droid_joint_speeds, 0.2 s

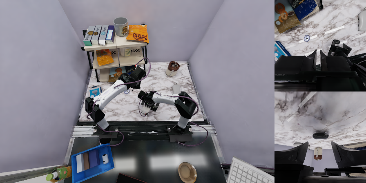R joints 54 103 64 -49 17 -98, 254 -94 51, 24 -14 -96, 47 88 -1, 88. L joints -47 95 96 -57 -18 -25, 302 47 239, 60 -17 -78, -28 -96 0, 8. Camera -166 47 964, 49 0 -87, -1 -100 0

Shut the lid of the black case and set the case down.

[-0.05, -0.14, 0.12, -0.25, 0.00, -0.05, 0.15, 0.08, -0.21, -0.24, 0.01, 0.04, 0.07, 0.51]
